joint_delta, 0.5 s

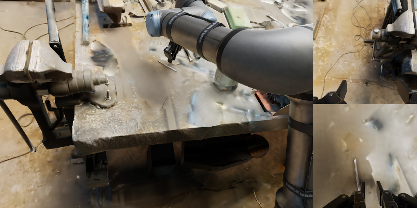R joints -84 -128 -76 -66 90 -29, 728 -373 33, 0 0 -100, 56 -83 0, 23. L joints -45 -53 -111 -86 70 41, 375 366 369, 46 -3 -89, 1 -100 3, 87. Camera 76 0 699, 52 -28 -81, -29 -95 14

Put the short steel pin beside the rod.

R518516460524500442499 L500500500500500500501
